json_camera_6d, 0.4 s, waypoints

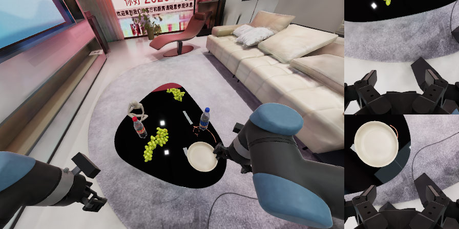R 229 197 436, 7 66 75, 84 37 -41, 85. L -272 283 393, 9 65 75, 84 35 -41, 85. Camera 781, -8 -65 -76
{"right": {"position": [0.229, 0.197, 0.436], "rotation": [0.545, -0.652, 0.528, 0.836, 0.370, -0.405], "gripper": 0.085}, "left": {"position": [-0.272, 0.283, 0.393], "rotation": [0.529, -0.673, 0.517, 0.844, 0.351, -0.406], "gripper": 0.085}}

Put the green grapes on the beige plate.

{"right": {"position": [0.201, 0.158, 0.474], "rotation": [0.505, -0.670, 0.544, 0.860, 0.339, -0.381], "gripper": 0.085}, "left": {"position": [-0.272, 0.283, 0.393], "rotation": [0.529, -0.673, 0.517, 0.844, 0.351, -0.406], "gripper": 0.085}}
